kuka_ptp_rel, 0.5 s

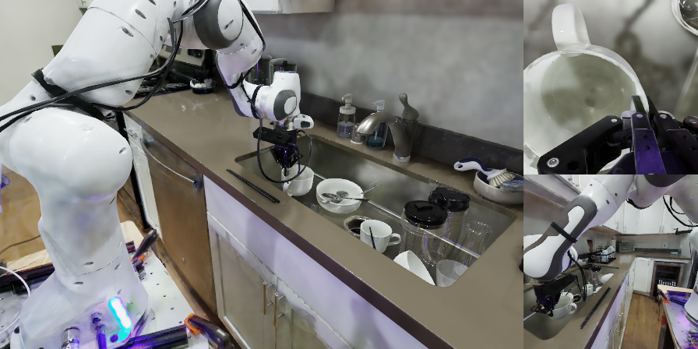R joints 19 46 0 -93 -3 140 13, 648 230 -60, 1 -1 -100, -18 98 -1, 4. Camera -17 -506 467, 53 70 -48, 79 -61 -1

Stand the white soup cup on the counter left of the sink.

PTP_REL {A1 0.16, A2 -0.16, A3 -0.16, A4 -0.08, A5 0.18, A6 -0.06, A7 -0.09}
GRIP(0.0)
